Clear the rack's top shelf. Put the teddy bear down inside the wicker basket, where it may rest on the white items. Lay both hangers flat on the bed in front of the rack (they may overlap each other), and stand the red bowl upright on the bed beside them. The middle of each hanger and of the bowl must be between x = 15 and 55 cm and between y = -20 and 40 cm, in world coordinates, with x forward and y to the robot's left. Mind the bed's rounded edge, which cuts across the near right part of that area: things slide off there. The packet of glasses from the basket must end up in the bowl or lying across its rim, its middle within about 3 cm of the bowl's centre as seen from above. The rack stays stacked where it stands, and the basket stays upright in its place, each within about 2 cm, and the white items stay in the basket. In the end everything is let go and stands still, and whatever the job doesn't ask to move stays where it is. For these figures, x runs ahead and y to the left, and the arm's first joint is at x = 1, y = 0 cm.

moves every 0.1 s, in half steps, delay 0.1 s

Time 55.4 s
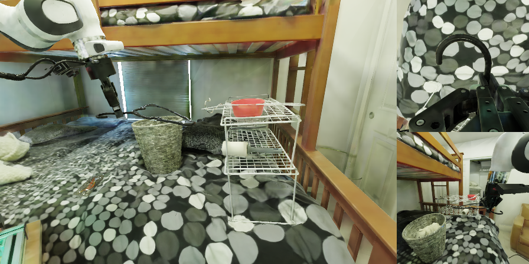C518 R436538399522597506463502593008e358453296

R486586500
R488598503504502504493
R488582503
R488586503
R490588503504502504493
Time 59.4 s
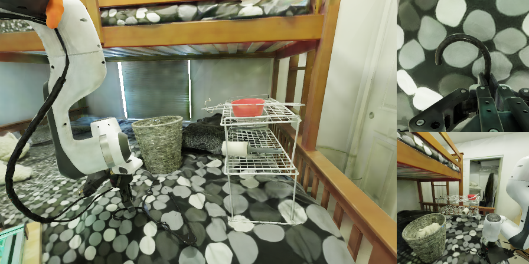C518 R436624399513599503464502593008e416463345

R484500502502500502525
R486500500502500502525
R490500499502500502523
R496498498500502502514
R500496496
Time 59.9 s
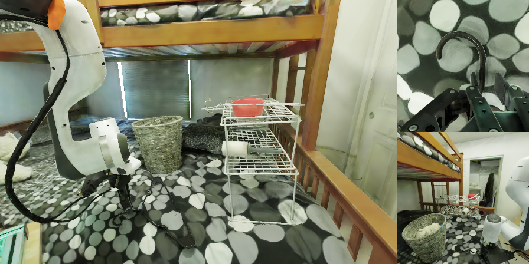C518 R434625400512599504464500593032e416464346

R502496496
R502496496
R502496496
R502494496
R502494496
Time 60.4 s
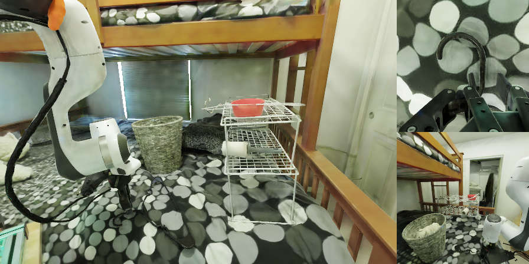C518 R434625400511599504465500594032e416464345

R500494498
R500494498
R500496498
hold
hold
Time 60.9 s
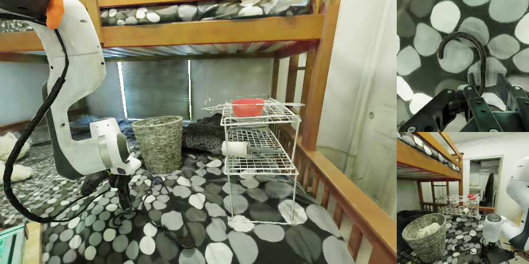C518 R434624399511599504465500594032e416463345

hold
hold
R498472498
R494444497
R498398498500496498513
R505364494500492496513
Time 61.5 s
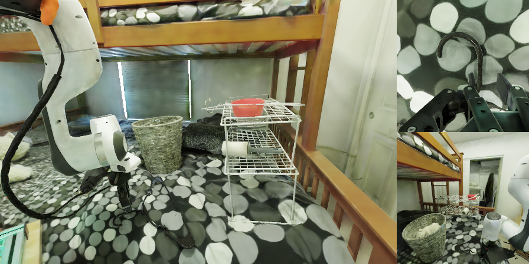C518 R433619401509599504465499594035e411460341

R525342495499484494510
R539334494499478492500e313438411
R552328502499470492500e324456416
R561324511499466492500e350470421
R547368513501474492500
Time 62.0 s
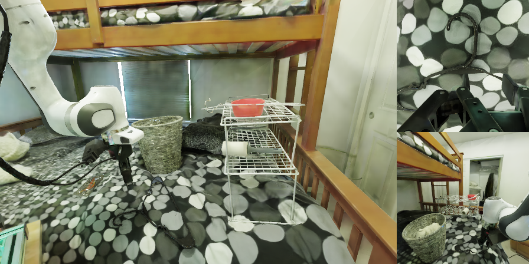C518 R439593401510599504454501589045e390450328

R544376523503476494500
R545378529502474498500
R556366536502472500500
R564350541502470500500
R566346544502470500500
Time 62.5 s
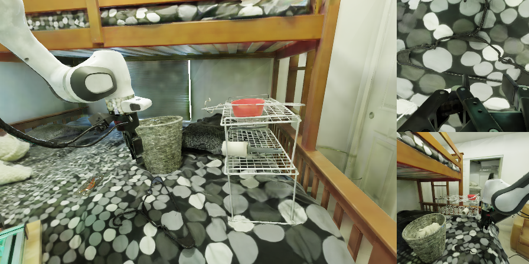C518 R448570403512599506439503579045e375449319

R566346544502468500500
R568348544502468500500
R570350544502468502500
R577356545500468502500
R587362546500468502500
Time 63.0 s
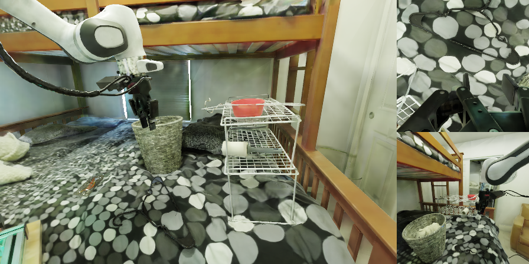C518 R459542408512599508424504565045e374449316

R605374552500468502500
R621386556498468502500
R642402558498468502500
R620440546496478502500
R630450547496478502500
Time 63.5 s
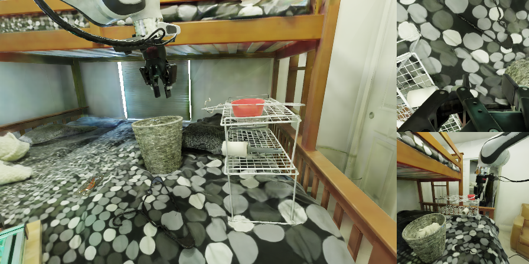C518 R473519415510599512412503548045e383449320

R626464544496480502500
R630464545496480500500
R634468543496482500500
R613480533496488500500
R613488533496488500500
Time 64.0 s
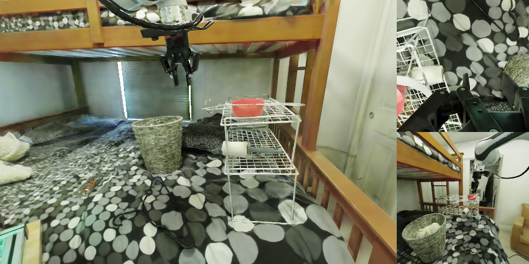C518 R489512421508599513407503535045e398451327

R613492533496490498500
R613494531496490498500
R608498528496492498500
R590502522496494498500
R582506519
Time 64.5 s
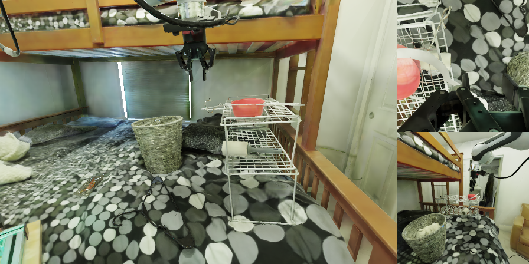C518 R501509425507599513404503528045e410456333

R573508516496498498500
R569508514
R565508513496498498500
R561510511
R559512511
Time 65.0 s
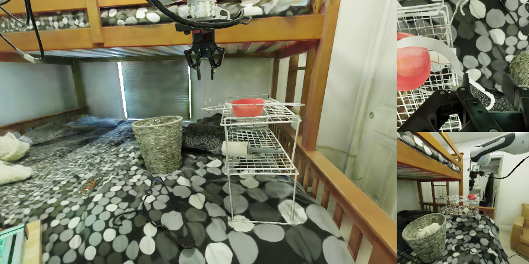C518 R507508427506599513403502524045e416460337

R557512510496500496500
R557514510
R549514510
R544514507
R538514506496502496500
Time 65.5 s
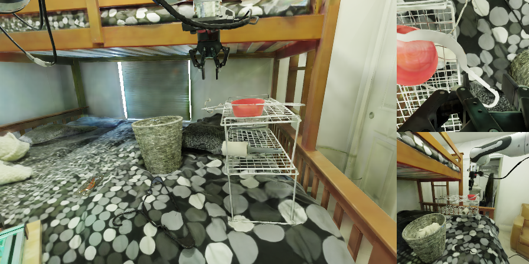C518 R511508428505599514403502523045e420463339

R534514504496502496500
R534514504494502495500
R530514503
R522508504
R514502504
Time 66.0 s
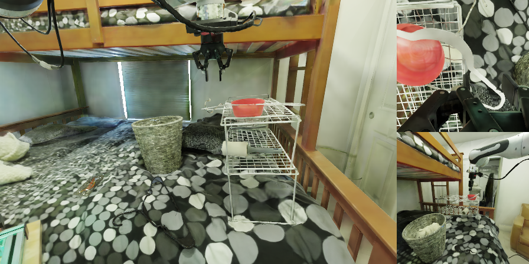C518 R514510428507599512403504522045e422465340

R506496501
R500494498
R496494498
R496498498
R496500498
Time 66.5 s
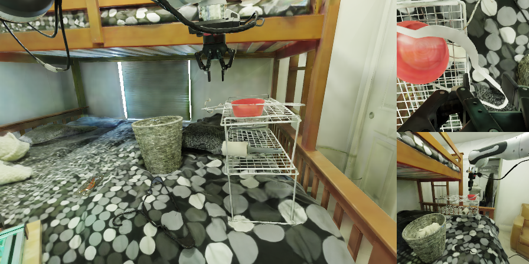C518 R515510429507599512403505523045e423466342

R496502496
R496502496
R496502496
R496502498
R496502498
R496502498
R496500498
R496500498
hold
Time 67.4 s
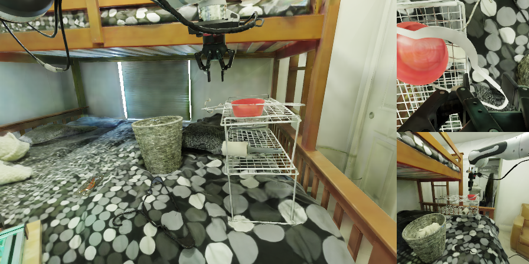C518 R515510429507599511403504524045e423466341

hold
hold
hold
hold
R504500500
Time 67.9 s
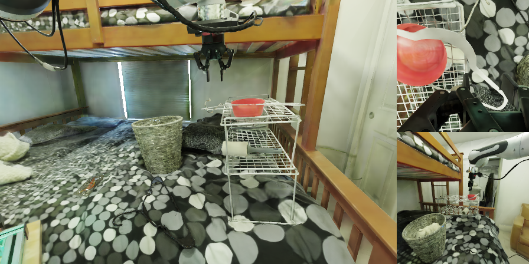C518 R515510428507599511403504523045e423466341

R504500502
R504500502
R504500502
R506510503500492502500
R508522501498484504500
R512538501493470505500
R516554500489458509500
R518562500487452511500
R520564502487450513500
R519560506489452513500
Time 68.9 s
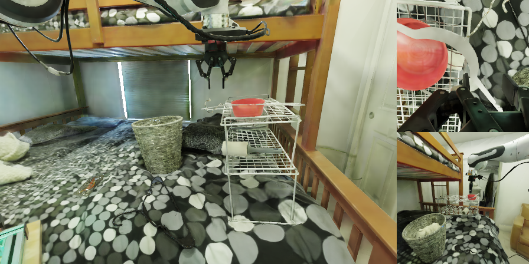C518 R516519427502600505400502502045e427469343

R519558508490456513500
R515538510495470509500
R511534511495480509500
R505530509495486509500
R501528508497490508500
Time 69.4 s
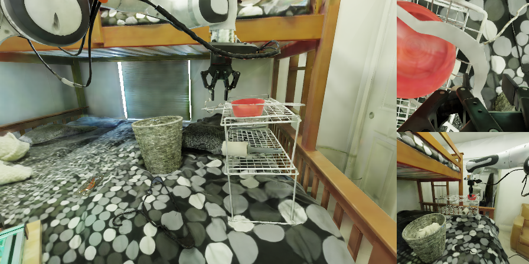C518 R518528427497600500401497486045e432476347

R501522510497492508500
R501520508497494506500
R501518508497494506500
R501518506497494506500
R501518506497494508500
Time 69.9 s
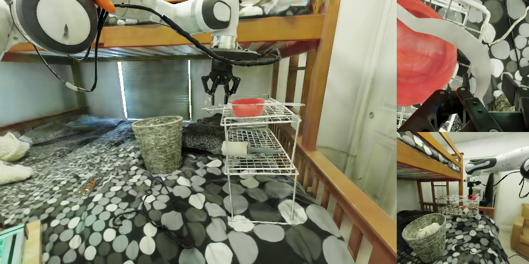C518 R518532427495600498401495484045e434478349

R501520506497494508500
R501518506499494506500
R501514506499494506500
R501508506500496504500
R501502506
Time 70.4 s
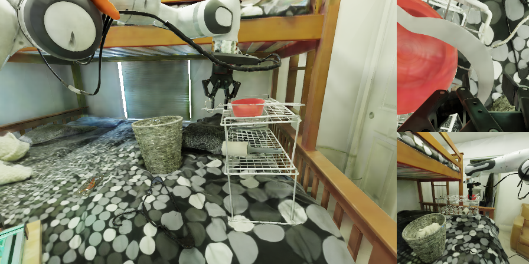C518 R518535427493600497402492484045e435480350

R501500506
R501500506500496504460
R501500506500496504460
R503500506502496502460
R505498507502496500468
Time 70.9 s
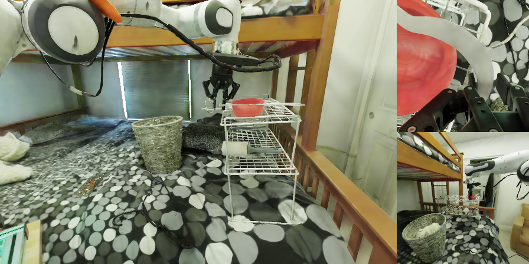C518 R518536427491600497402491483022e436482350

R504496502502498500478
R502496502500498500482
R500496500500500500483
R500496500500500500483
hold
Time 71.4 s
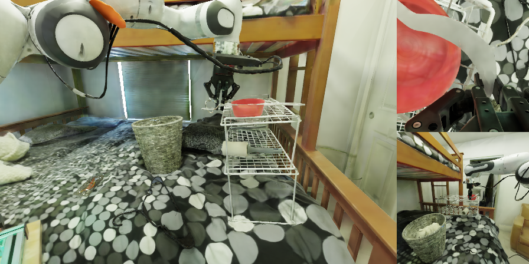C518 R519536428491600497402491482017e437483351

hold
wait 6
R506486505506500499490
R511472511512500497490
R515450514521500496490
R516434518528500497490
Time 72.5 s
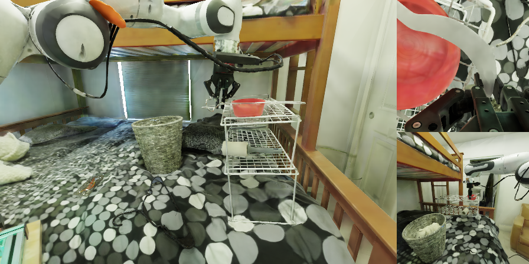C518 R519533429493600499402493482017e436482350

R507414511535500496490
R500398504537500496490
R467410490532500498490
R436428479524500499490
R421452473518500500490
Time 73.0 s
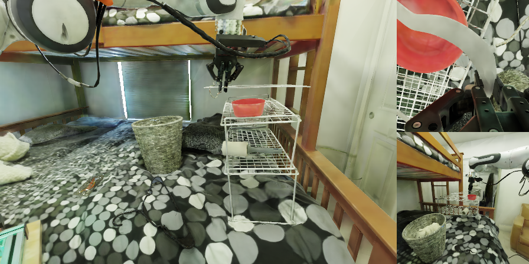C518 R520516430495598519402499480017e432474343

R405478467510500501490
R396496462
R392508458502500500490
R412514462
R412514460
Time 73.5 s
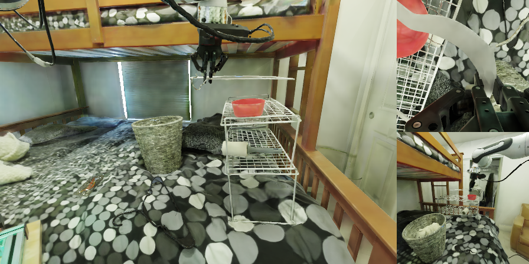C518 R504511427494598521403499478017e419461334

R410512458
R402512457504502498490
R420510461
R416508460
R414508460504502496490
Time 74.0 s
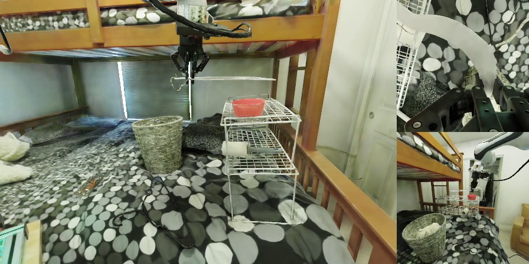C518 R489511423493598520403498476017e405453329

R406510459506502499490
R424510463506504499490
R424512463506504497490
R420516463506504497490
R412520462506504497490
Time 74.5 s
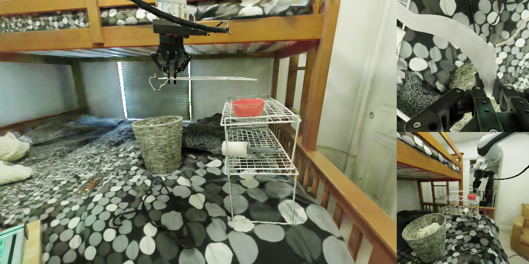C518 R474511419492598520403498474017e391450324

R427518468504504496490
R425526467504504496490
R423536469506504497490
R417546469506504497490
R435540473506504497490
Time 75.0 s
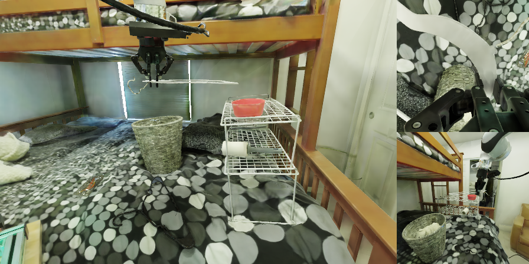C518 R459514415492598520404497473017e378449319

R441552471507504495490
R447564474508506497490
R445578474508506497490
R456568477506506497490
R464574480506506497490
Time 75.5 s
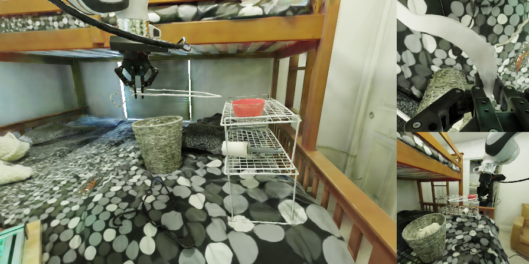C518 R448524412492598519404497472017e368449315

R474580483506506497490
R476594483508506497490
R483580486506506497490
R489582487506506497490
R495584489506506497490
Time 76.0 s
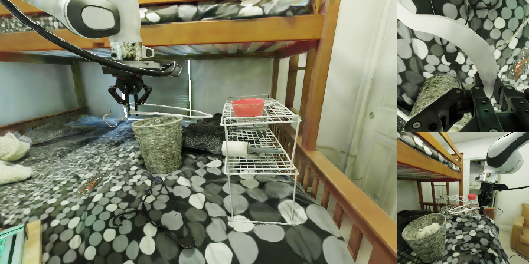C518 R443538410492598519404498471018e365450314

R497594492506506497490
R501582492506506499490
R503586494506506499490
R504590496506506499490
R504600496506506499490
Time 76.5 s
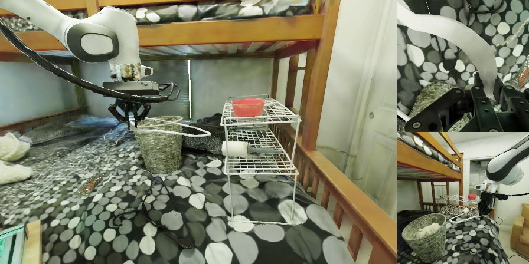C518 R443552409493598520404499471018e368450316

R504586496506506501490
R505588494506508501490
R507590495506508501490
R507598495506508499490
R505584494504506498490
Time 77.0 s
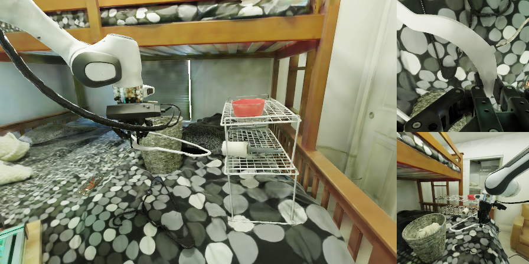C518 R443568410493598521404499471018e376449320

R503586494504506498490
R505590494504506498490
R505598492504508498490
R505584491504508500490
R505588491504508500490
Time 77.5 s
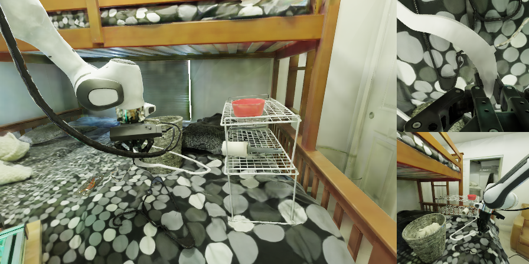C518 R442584410493597521404499471018e386450326

R507590491504506498490
R505598491502506498490
R503584488502506498490
R503586488502506498490
R508590487500506498490
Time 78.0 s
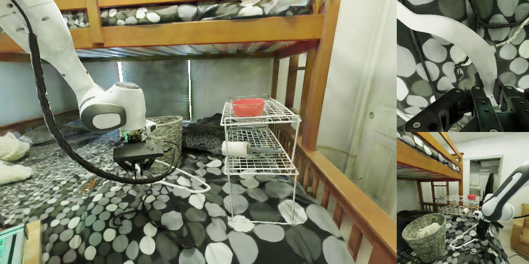C518 R442599410492597522404499471017e400453333

R508592487500506498490
R508574487500506498490
R511568489500506498490
R515558492500506496490
R517552490500506496490
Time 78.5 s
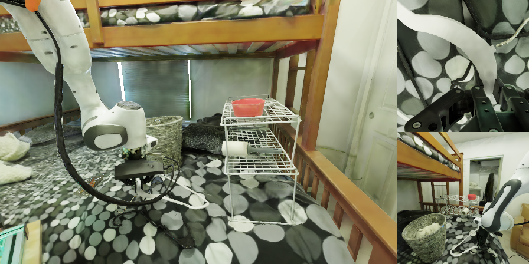C518 R441612410491597522404498472017e411459339

R515542490500506496490
R513536487500506496490
R513532487500504496490
R513528487500504496490
R514526485501504494490
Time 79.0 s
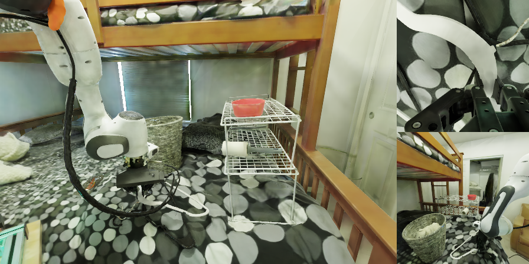C518 R441618411491597523404498472017e418463342

R516524486501504494490
R516524484499504494490
R514522483498504496490
R514516485498504496490
R514510485500504496490
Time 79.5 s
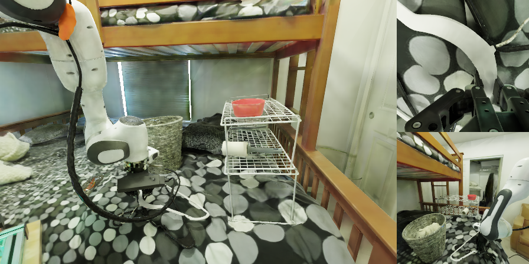C518 R441622411491597523404498472017e421465344

R514506485501504494490
R514504483499504494490e496500504
R514502481498506496490
R514502483498504496490
R510500485500504496528
